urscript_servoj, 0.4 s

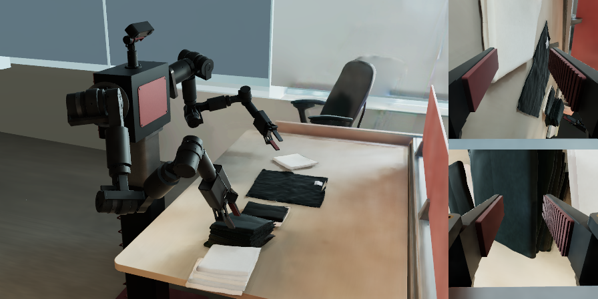R joints -78 67 146 -99 62 128 13, 505 -401 138, 17 50 -85, -9 -85 -51, 41. L joints 94 91 -145 -96 -79 78 -18, 424 544 71, 68 -60 -42, 31 -28 91, 53. Camera 936 -1677 868, -32 88 -34, 94 34 0
servoj([-1.3558, 1.1619, 2.5555, -1.7277, 1.0900, 2.2272, 0.2206]) # right
rq_move(134) # right
servoj([1.6462, 1.5876, -2.5254, -1.6680, -1.3786, 1.3603, -0.3150]) # left
rq_move(97) # left

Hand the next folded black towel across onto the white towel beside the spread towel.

servoj([-1.4024, 1.2300, 2.5707, -1.7588, 1.1140, 2.1956, 0.1968]) # right
rq_move(156) # right
servoj([1.6437, 1.5882, -2.5213, -1.6659, -1.3763, 1.3604, -0.3130]) # left
rq_move(92) # left
